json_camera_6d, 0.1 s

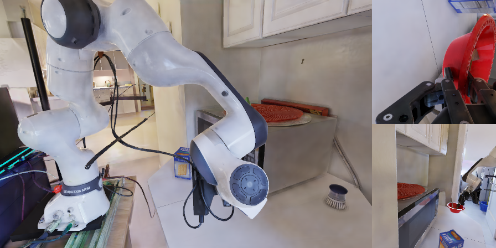R 127 210 639, 5 31 95, -4 -95 31, 18. Camera 537, -4 -96 -27
{"arm": {"position": [0.127, 0.210, 0.639], "rotation": [-0.998, 0.057, 0.030, -0.045, -0.949, 0.311], "gripper": 0.018}}

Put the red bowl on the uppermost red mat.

{"arm": {"position": [0.125, 0.211, 0.637], "rotation": [-0.999, 0.032, 0.032, -0.021, -0.956, 0.294], "gripper": 0.018}}
